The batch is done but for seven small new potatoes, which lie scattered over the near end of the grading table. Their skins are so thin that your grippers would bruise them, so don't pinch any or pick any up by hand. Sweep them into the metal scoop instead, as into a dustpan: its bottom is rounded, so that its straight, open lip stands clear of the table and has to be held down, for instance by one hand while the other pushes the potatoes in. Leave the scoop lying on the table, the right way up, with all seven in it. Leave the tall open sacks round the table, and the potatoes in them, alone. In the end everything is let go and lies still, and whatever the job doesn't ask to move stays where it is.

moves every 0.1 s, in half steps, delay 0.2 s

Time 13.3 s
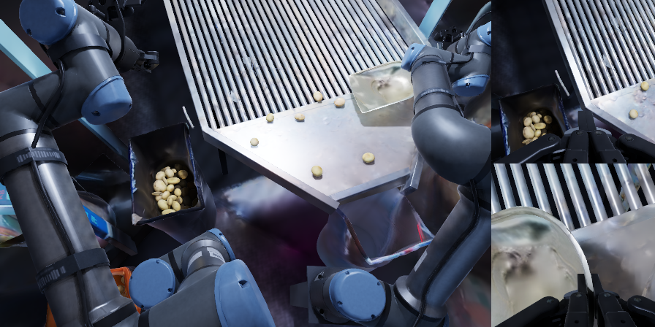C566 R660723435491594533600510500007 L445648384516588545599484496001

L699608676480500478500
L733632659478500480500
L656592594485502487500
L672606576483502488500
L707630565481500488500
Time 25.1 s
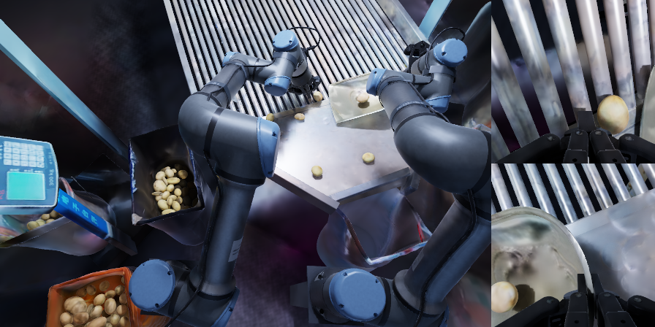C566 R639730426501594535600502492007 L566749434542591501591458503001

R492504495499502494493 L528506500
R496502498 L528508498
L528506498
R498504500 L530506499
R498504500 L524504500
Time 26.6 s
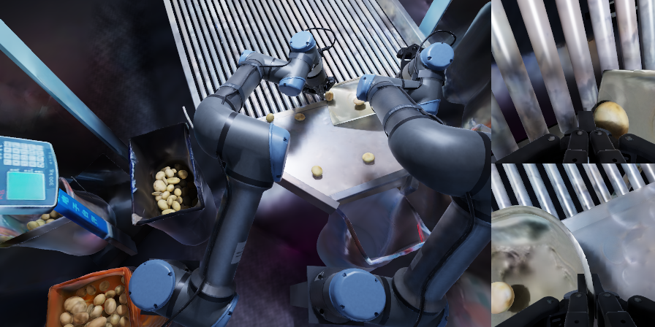C566 R637731425508594534599496490007 L580750434542591501591458503001

R476488500 L530490501
R472490500 L530488499
R472492502 L530488499
R472492502 L530488499
R472492502 L530488501
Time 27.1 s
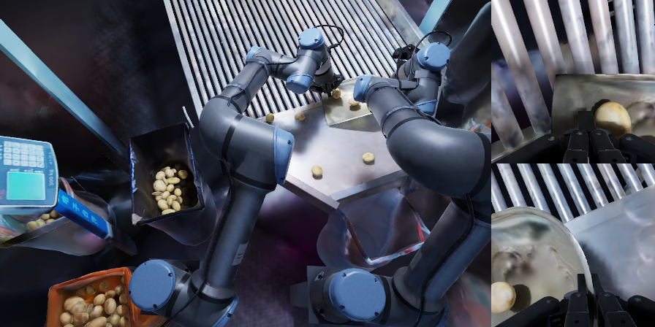C566 R632731424505594534599499490007 L586747434542591501591458503001

R476492500 L530490499
R480492500 L528492498
R488492501 L520498498
R496492502 L508492499
R500492502500500502493 L500488500
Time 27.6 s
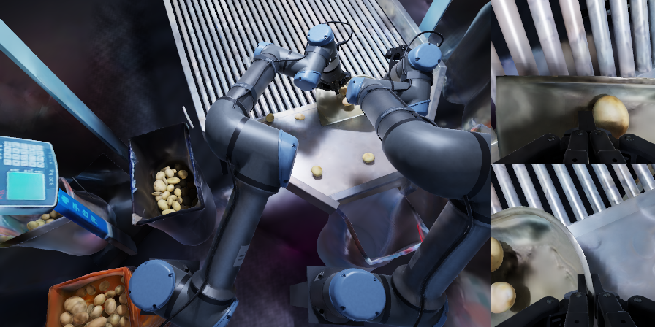C566 R626731424505594534599499490007 L593744434542591501591458503001

R502492502 L498484500
R502492502 L496480502
R504494502502500502493 L494482501
R502496502 L492482501
R500496500502500504493 L494488499
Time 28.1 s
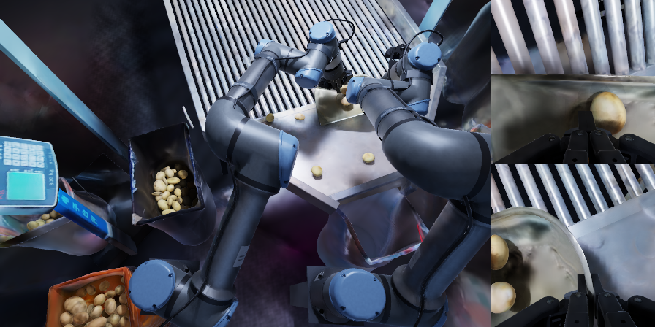C566 R626730424504594534599500490007 L593741434542591501591458503001

R500492500500500504493 L490484499
R500486500499500506493 L486480499
R500482500499500508493 L482474498
R500480500501500508493 L482474498
R500486500 L488484499
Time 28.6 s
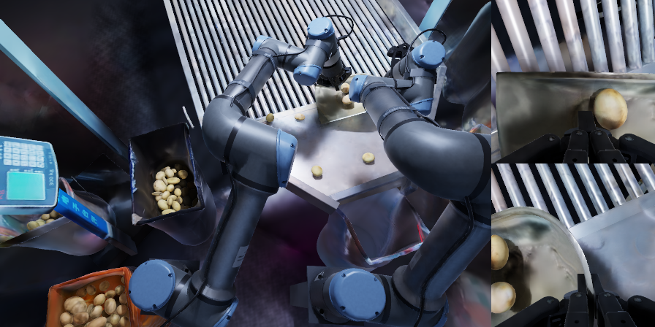C566 R626729424501594534599503490007 L590737434542591501591458503001

R500494500 L494492499
hold
hold
R508500503500496500493 L500498496500498498500
R516500503500494500493 L501496490
R526502504498488500493 L502492482500496498500
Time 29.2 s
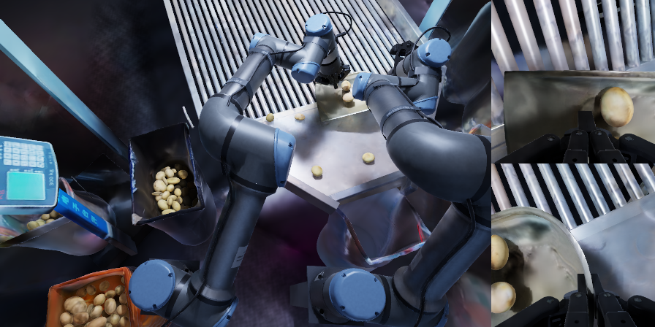C566 R626727424498594535599505490007 L588735434542591501591458503001

R528506502498488502493 L502490478500496500500
R524506502498488502493 L502492480
R524506500500490502493 L502494480500496500500
R526506500500488502493 L502494476500494500500
R524506500500490502493 L504494478
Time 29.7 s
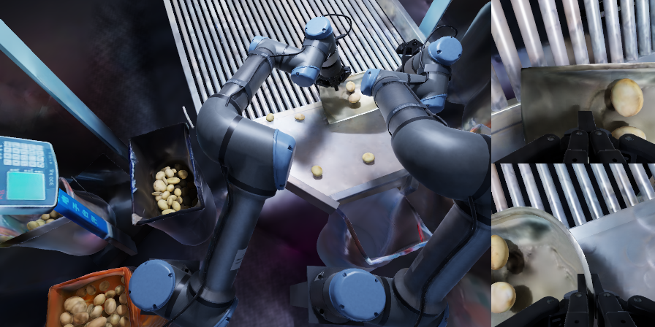C566 R631726425495594534600506498007 L588733430542591502590458506001

R522506500498488502493 L504494478502496500500
R524506498498486500493 L502494478502496498500
R520506500498490500493 L502496480
R520506498500490502493 L502496482500496500500
R522506498500488502493 L504496478
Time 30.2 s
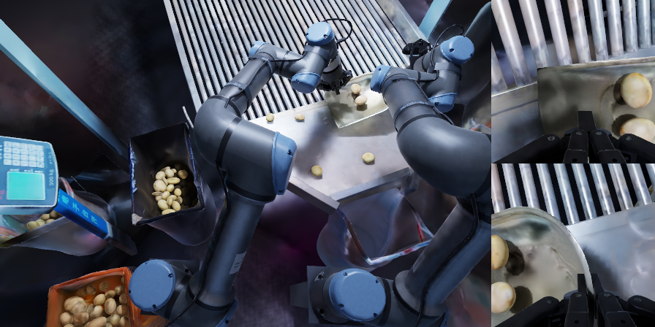C566 R636727425492594533600506508007 L588732426543590504590457509001

R530506497500482502493 L503494470500494500500
R528508496498482502493 L505494470
R527508494498484502493 L503496470500494498500
R527508492498484502493 L503498470500494500500
R525506490500484502493 L503498470500492500500
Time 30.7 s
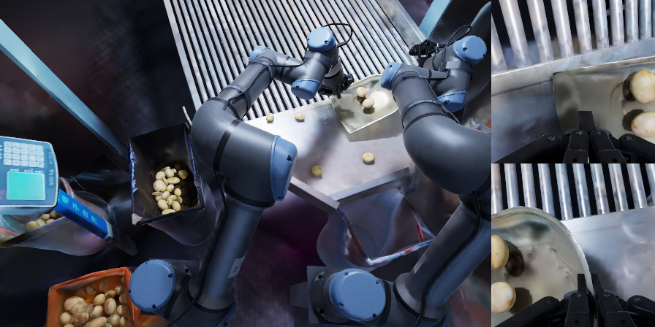C566 R642727425487594532598507519007 L589731420543590506589457512001

R525506490500482502493 L505498470500494500500
R521506490500484502493 L503498470500494498500
R521506490498484502493 L503498470
R519506488498484502493 L503498470502494500500
R517506487498484502493 L502498472502494500500
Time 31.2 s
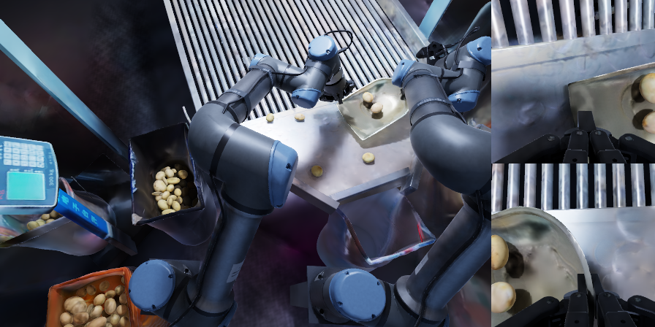C566 R648728423482594530595508531007 L589731414543590508588456517001

R511506491500490502493 L502498480
R509506493500490502493 L502498482
R509506491500490502493 L504498482500498500500
R511508489498488500493 L504498480
R507506493498494500493 L503500488500496500500
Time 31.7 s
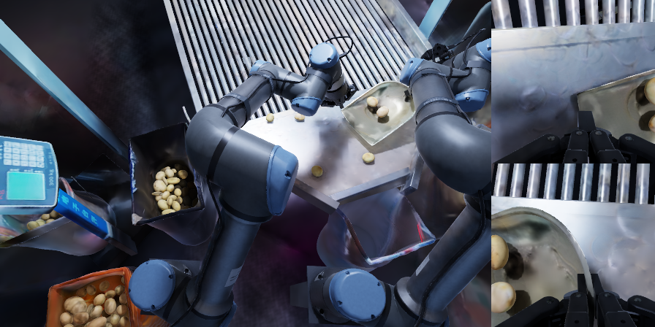C566 R651728421478594527591509541007 L589731409543590510588456519001

R507506495498494500493 L501500488
R507506493500494502493 L501500488
R507506491500492502493 L501498484500498498500
R505506490500494502493 L503498486
R503506492 L503500488
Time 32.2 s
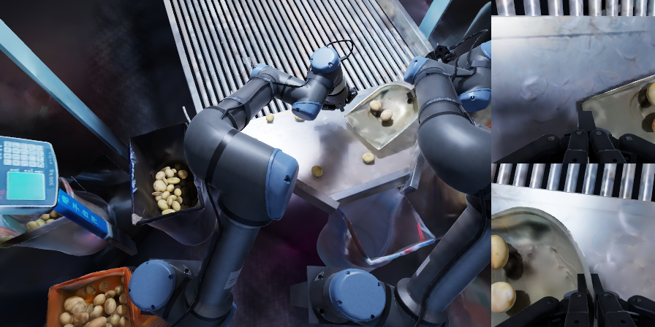C566 R652729419477594526588509547007 L589730406543590511587456521001

R505504494500496502493 L503500490500498500500
R503504494498494502493 L501500490
R505504492498494502493 L503498490
R503506494 L503498492
R503506494500496500493 L503500492
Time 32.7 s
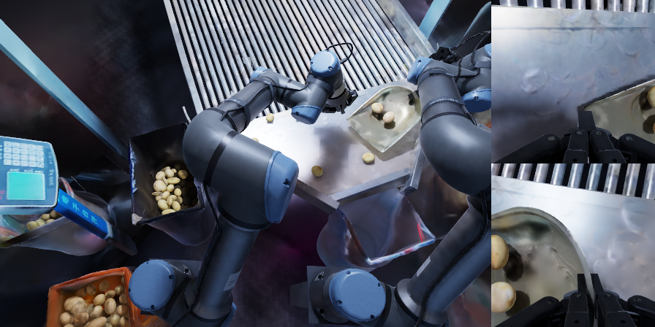C566 R653729418475594524586510550007 L589730403543590511587456523001

R500506496 L501500492500498500500
R503506494 L503500494
R503504494500498502493 L503498494
R503504494 L503500494
R501504494500496502493 L501500492
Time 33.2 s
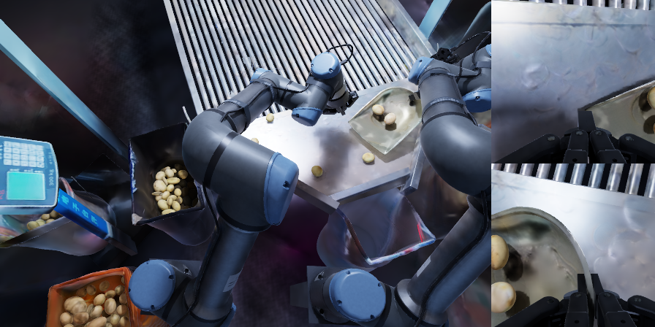C566 R654729417475594524585510552007 L589730402543590512586456524001

R502504496 L501500494500498500500
R503504494498496500493 L503498494
R502504496 L503498494
R503504494498496500493 L503500492
R500504496 L501500492
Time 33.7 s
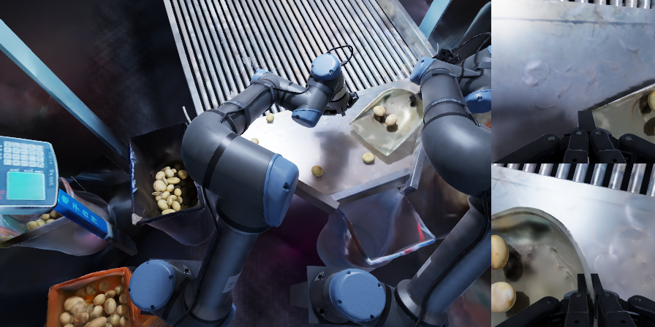C566 R654729416474594523583510554007 L589730401543590512586456524001

R500504496 L503500494
R500504498
R500504498
R500504498
R500504498
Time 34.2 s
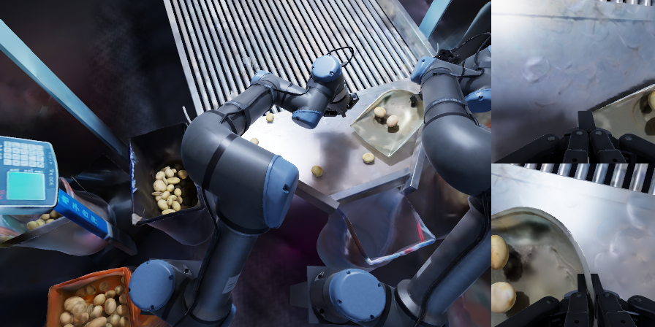C566 R655729415474594522583510556007 L590730400543590512586456524001

R500504500
hold
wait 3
L505504492500496500500
L517512467500490502500
L534524431500482504500
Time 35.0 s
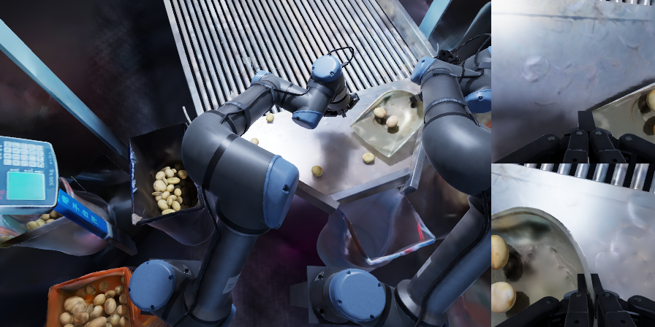C566 R655730415473594522583510555007 L590730400543590512586456525001

L549530400498476504500
L553534378498470502500
L550534368498468502500
L544532367500466500500
L535526381502470498500
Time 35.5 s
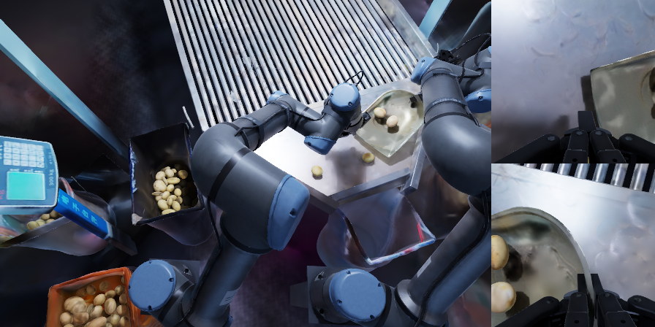C566 R655730415473594522583510555007 L599736381538591518582458539001

L523520404502476496500
L512510437500486498500
L504504472500492500500
L501500492
hold
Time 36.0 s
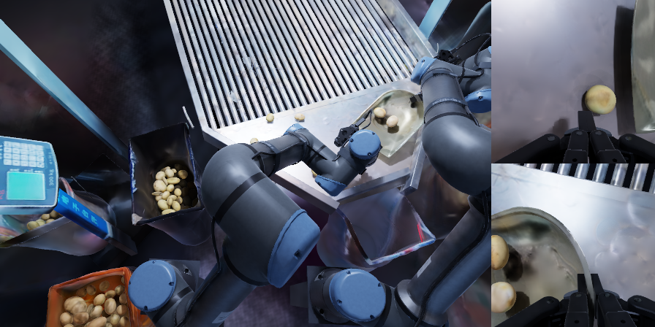C566 R655730415473594522583510555007 L605741359535590526572456554001

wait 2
L500510504
L499518506
R498500500 L501526510
L501526512
R496502500 L501526512
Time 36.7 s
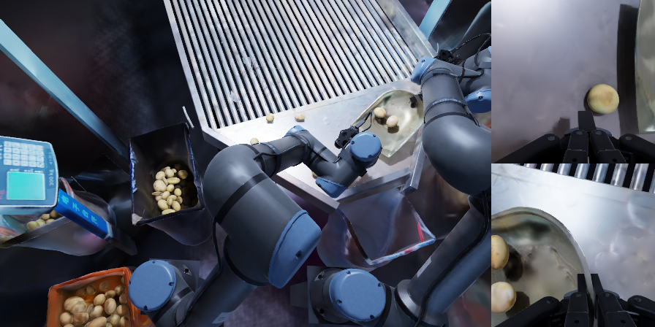C566 R655730415473594522583510555007 L605742359535590527572456554001

R496502498 L501526510
R496502498 L503526508
R496500500 L503526506
R496498502504498496493 L507522509
R496498502509498491493 L511518511
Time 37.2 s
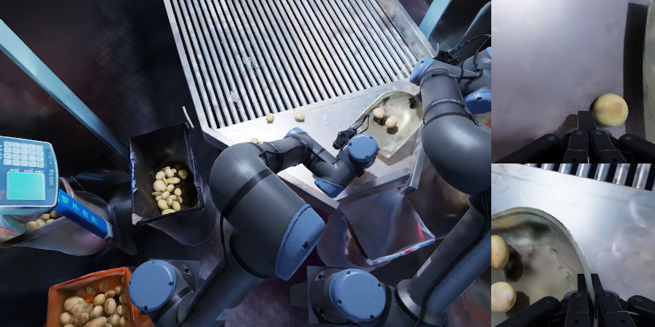C566 R654730415473594522583511555007 L606748361535590527572456554001

R498498500513498487493 L517512516
R498498500513500485493 L519508516
R498498500511500489493 L521506516
R498496500509500489493 L521506514
R500496500505500494493 L519506514
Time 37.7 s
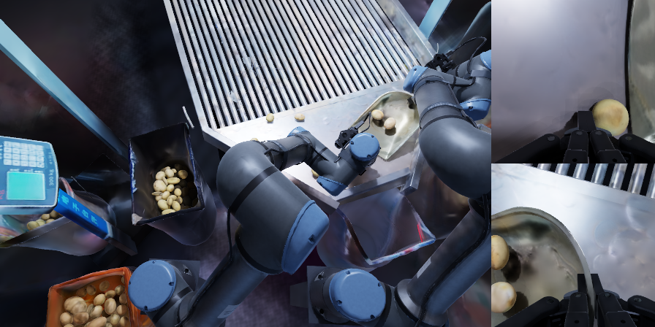C566 R653731415480594528582501557007 L609750363535590527572456554001

R498496500 L519504514
L515504511
L513502509
L509504507
L509504507
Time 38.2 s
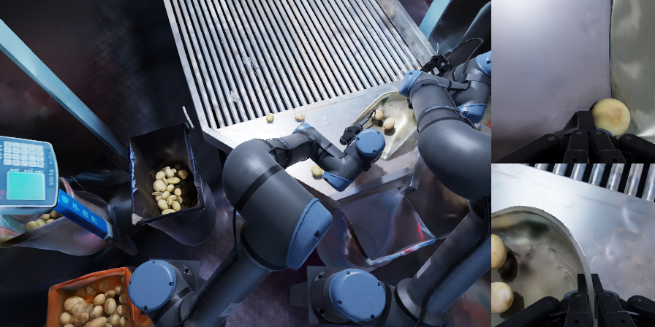C566 R653731415483594531582496556007 L613751366535590527572456554001

L507504507
L507504507
L513502511502500496500
L517504514505500494500
L521502516507500491500
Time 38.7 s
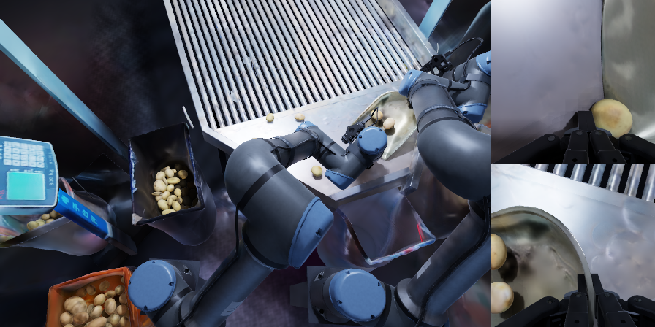C566 R653731415483594531582496556007 L615751368535590527572456554001

R500500498 L521504516509500489500
R497496494498500504493 L521498516509500487500
R491494491495500506493 L519496514509500487500
R489494489 L519492514507500491500
R491494489 L519492516505500494500
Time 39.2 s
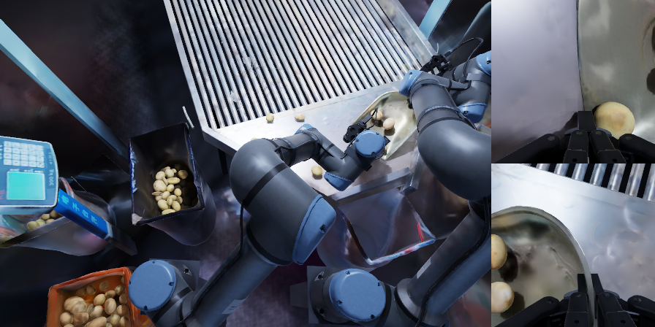C566 R652730414482594530582498557007 L620750371543585532568447551000

R489496489 L519492518
R487498491 L521492516
R487498491 L521492516
R487500489 L521492516
R487498489 L519492516
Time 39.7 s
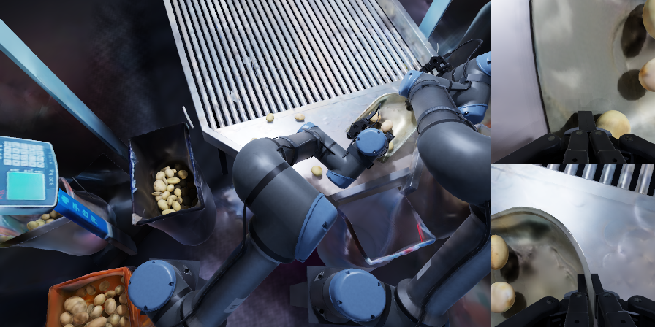C566 R650730412481594529583499556007 L624747375546582534566443549000

R487500489 L521492514
R489498491 L521492514
R491498491 L521494514
R494498495 L511498511
L504492504
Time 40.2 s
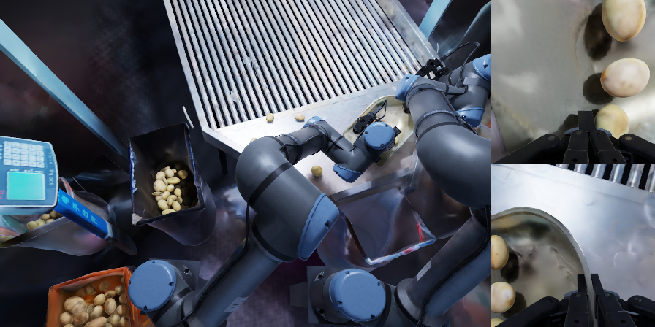C566 R647730409481594529583499556007 L629744378546582534566443549000

R500500502500500502493 L498488498
L498482498
R500500502498500502493 L496482498
L494484495
R502502500496500502493 L492486495
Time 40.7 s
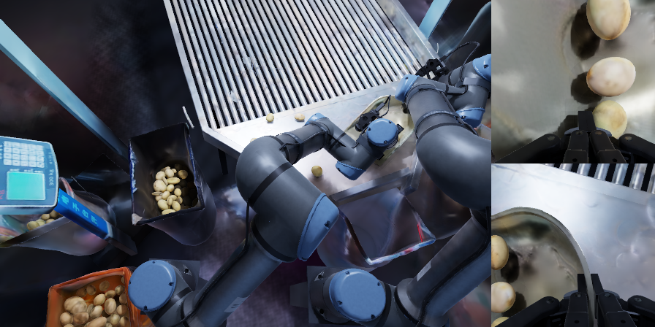C566 R646729409480594529582500557007 L629742379546582534566443549000

L494488495
R500494500498500504493 L491484493
R500488498497500506493 L487478493
R500482498495500506493 L485476491
R500480500495500506493 L485476491
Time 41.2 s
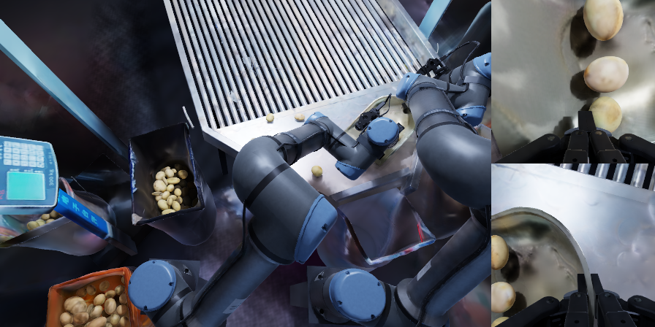C566 R646729409479594527583502556007 L628738378546582534566443549000

R500490500 L490486495
R500494502 L494492497
hold
hold
hold
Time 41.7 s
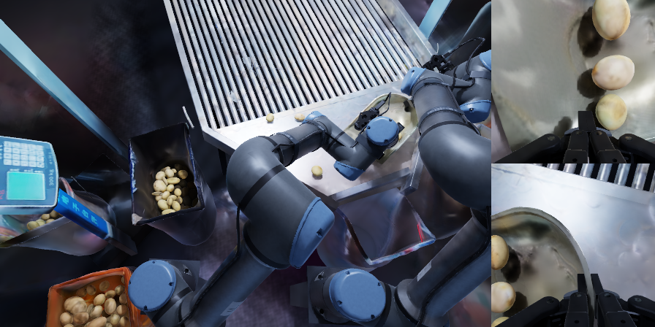C566 R646727409476594525582506556007 L626735376546582534566443549000

hold
L482500500500502502500
L438502499499508512500
L378506489496518524500
L324510472493528534500
L286514449489534535500
L270518423485538535500
L275520406481538530500
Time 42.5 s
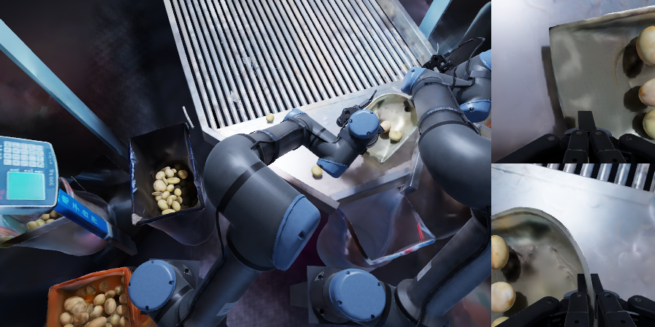C566 R646727409476594525582506556007 L602736373536589526579456542000

L302520398482536524500
L344518408482530517500
L401512435489520511500
L458506470493508505500
L491502491
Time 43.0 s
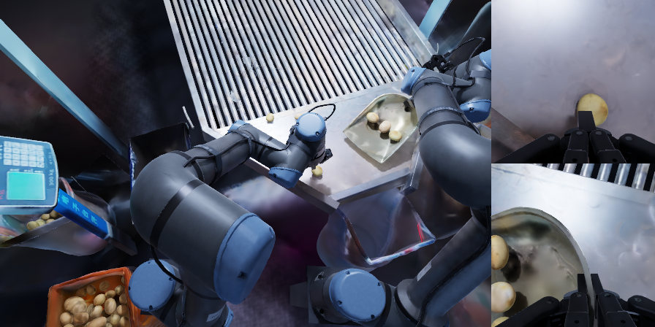C566 R646727409476594525582506556007 L558740352521597506595478522000

hold
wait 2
R497500494500502500493
R495502488500504500493
R490502479500508500493 L502506504
R486498477500512500493 L504512504
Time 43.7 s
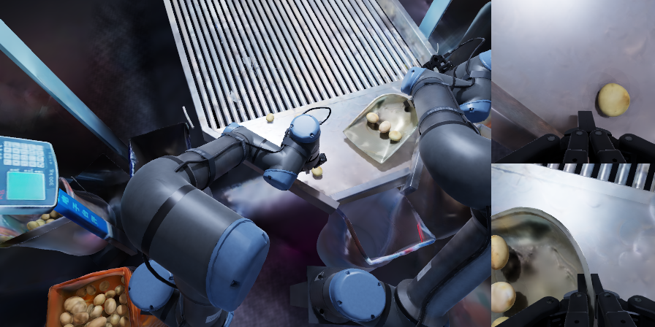C566 R646727408476594525583506556007 L554741350520598504596480520000

R482498474500514500493 L505518507500500502500
R484500475500512502493 L505518507
R484500475500512502493 L505518507500500504500
R484500475500512502493 L506518505
R484500473500514500493 L506518505500500504500
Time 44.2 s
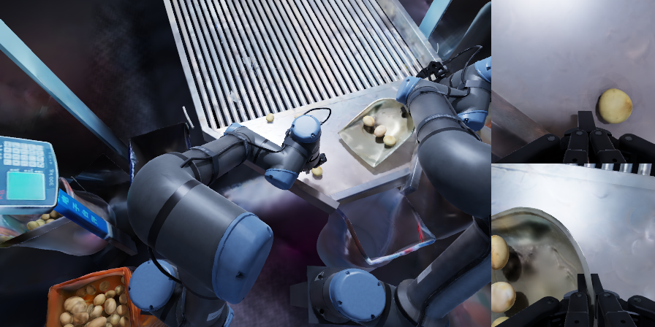C566 R643728403477594527587507549007 L555744351519598504596481521000

R484500473500512500493 L506518505
R484500473500512500493 L506518503
R484500475500512500493 L504518500
R484500475500514500493 L506518501
R484500475500514502493 L508520501
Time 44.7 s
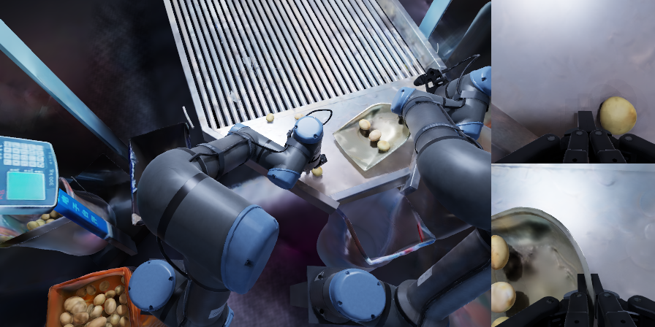C566 R639729397479594528591508540007 L556747352517598503596482521001

R484500473500512502493 L512516501
R482500472500512502493 L514512501
R482500474500512500493 L520506504
R484500475500514500493 L526504504
R484500475501512494493 L530500507502502496500
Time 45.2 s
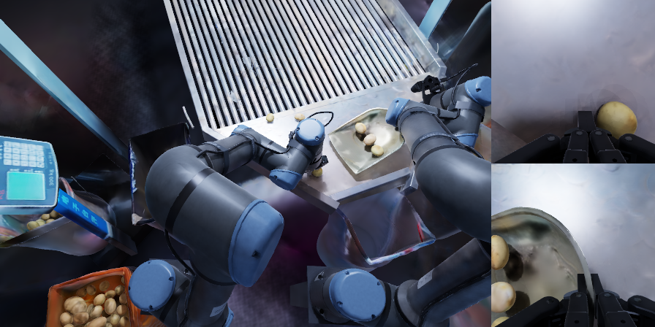C566 R636730391481594529595510530007 L558751352517598503596482521001

R484500473503512488493 L530502505503502494500
R484500475505512484493 L530500505503500484500
R486502473507514485493 L530502503504500478500
R488500479505510486493 L528500504504500472500
R489500483505508488493 L528502504504500474500
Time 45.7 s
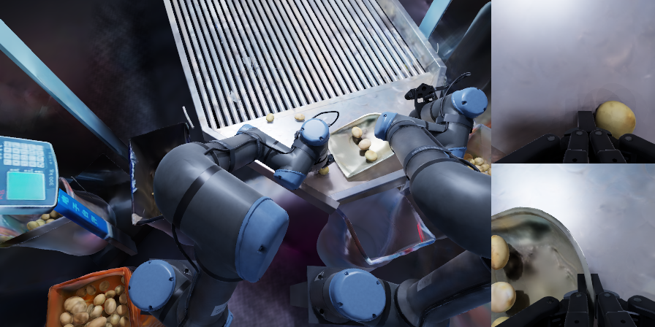C566 R632731385490594533598503521007 L565750354523597505595476520001

R495498492503504492493 L528504504504500478500
R498498496 L528506504504500482500
L528504506503500490500
L526504504
L522502504
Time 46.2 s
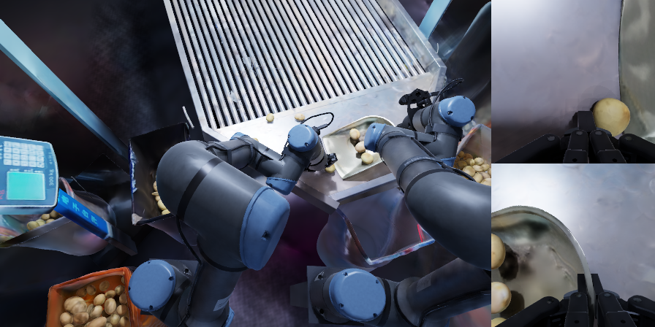C566 R631731382498594535599496517007 L571751355540591509589459519001

L516502501
L514500501
L514500501
R496502498 L516500501
R496504496 L518500502
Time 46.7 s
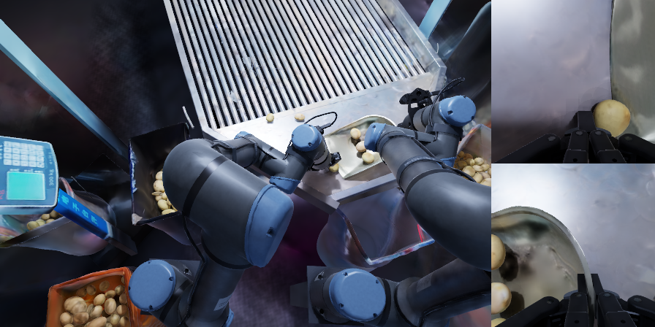C566 R631730382499593536599495516007 L574751356541591509589458519000

R500500500 L500500500
L500500500
L488498497
L492500497
L490500497
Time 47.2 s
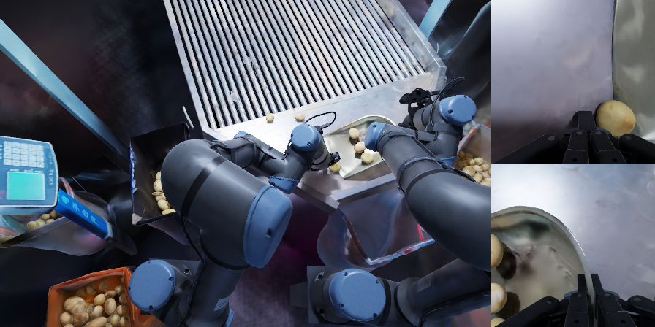C566 R631730382498594535599496516007 L574751356541591509589458519001

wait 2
R506502497 L502500500500500498500
R510502495 L506498503501500494500
R515502493 L506500503501500492500
R512500495 L506502501501500490500
R515500493 L504504498503500490500
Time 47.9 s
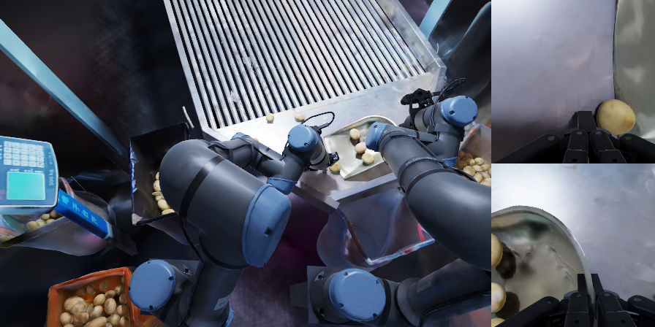C566 R632730382498594535599496516007 L573750356543590509588456519001

R515500493 L506502499503500490500
R510502495 L508504501
L512506503
L516506503
L518504502
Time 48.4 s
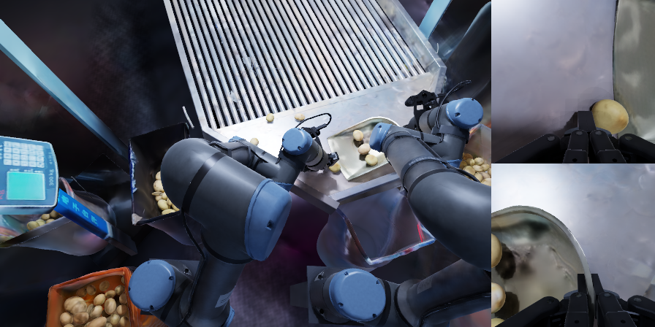C566 R635731380498594535599496516007 L575750356549587511585450518001

L516502501
L512502501
L512502501
L512504501
L512504501
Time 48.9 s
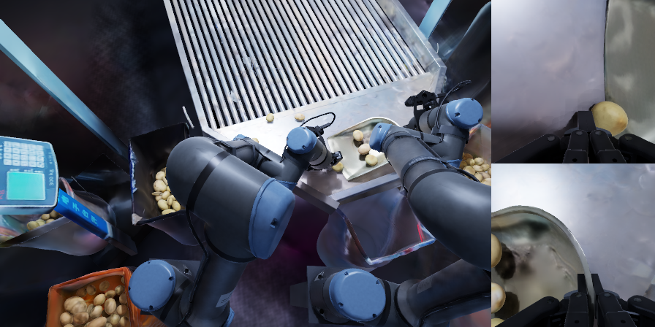C566 R635731380498594535599496516007 L578750357549587511585450518001

L510502501
L516502499
L522502502
R496498500 L526502502
R492498497500500502493 L524500504
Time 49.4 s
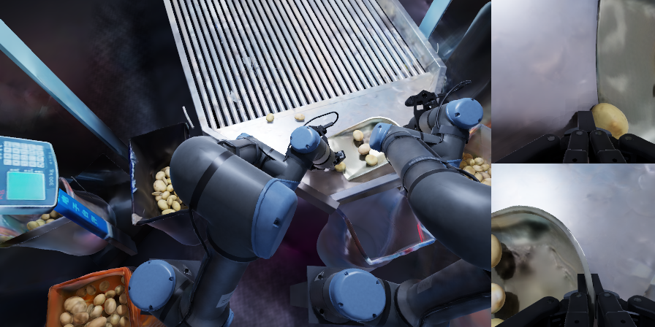C566 R635731380498594535599496516007 L581750358549587511585450518001

R484494495499500506493 L524496502
R478492494499500508493 L524490504
R474492494 L526488504
R474494494 L524488504
R476496494 L524490502
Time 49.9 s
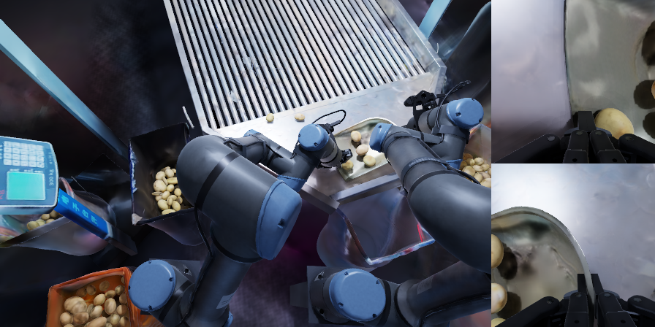C566 R632730380495594535599499516007 L586749359549587511585450518001

R480496496 L524490502
R488496497 L516494501
R494496499 L506490501
R500496502 L498486498
L498482498
